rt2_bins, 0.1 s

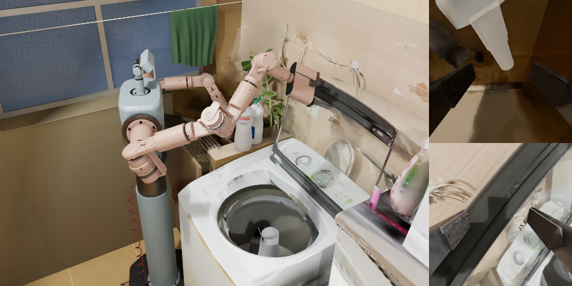R 748 -303 916, 89 -8 -45, -34 -78 -53, 82. L 472 375 154, -8 19 -98, -43 88 20, 81. Camera 115 -1554 1603, 11 82 -56, 99 -14 0

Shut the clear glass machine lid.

0 110 123 127 144 138 127 0 137 119 145 141 126 101 0
